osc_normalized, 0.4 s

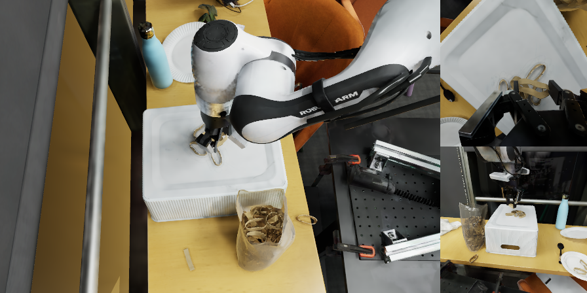R 674 -59 225, 0 2 -100, 49 87 2, 52. Camera 640 332 985, 4 -44 -90, -100 -6 -1

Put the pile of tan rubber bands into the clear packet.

[-0.141, 0.277, 0.180, 0.002, 0.003, 0.373, 0.74]
